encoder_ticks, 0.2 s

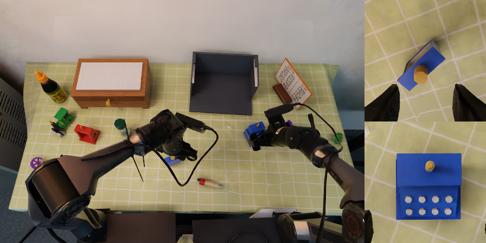R joints 3 82 -34 10 24 -22, 281 -246 79, 34 12 -93, 33 -94 0, 89. L joints -51 97 -68 -1 63 -27, 207 57 123, 1 0 -100, -37 -93 0, 40. Camera -13 19 861, 40 2 -91, 2 -100 -1
2085,2979,1656,2165,2326,1795,89,1468,3148,1280,2036,2761,1736,40

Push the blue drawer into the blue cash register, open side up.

2084,3001,1656,2191,2302,1767,90,1468,3148,1280,2036,2761,1736,40
